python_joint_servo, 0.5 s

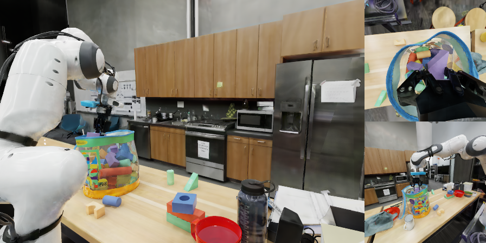R joints 28 24 8 -85 10 101 44, 501 411 278, -24 11 -96, 22 97 6, 48. Camera -173 -478 490, 86 50 -14, 50 -87 -3
arm.servo_j([0.493, 0.412, 0.134, -1.478, 0.176, 1.767, 0.777])
arm.gripper.move(0.048)

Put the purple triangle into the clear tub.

arm.servo_j([0.508, 0.466, 0.127, -1.573, 0.173, 1.897, 0.886])
arm.gripper.move(0.010)
